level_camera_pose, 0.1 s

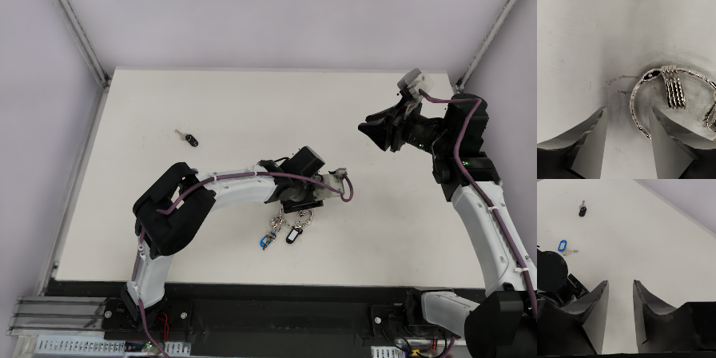R 204 651 510, -75 19 64, 65 1 76, 20. L 68 928 477, 37 88 31, 15 27 -95, 38. Camera 956, 0 87 50, 100 0 0
R551663377425519564565501576020 L517732369537588531515527405038

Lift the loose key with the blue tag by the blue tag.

R551663377425519564565501576019 L514725367537588531515528405038
